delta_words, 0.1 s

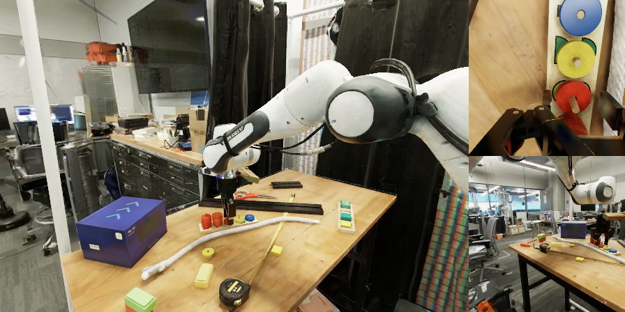R -35 440 767, 1 100 -1, 26 -1 -97, 51. Camera 470, -1 25 97, 100 3 0

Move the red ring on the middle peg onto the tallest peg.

R left 1 down 3 away 1 tipaway 0 close 30
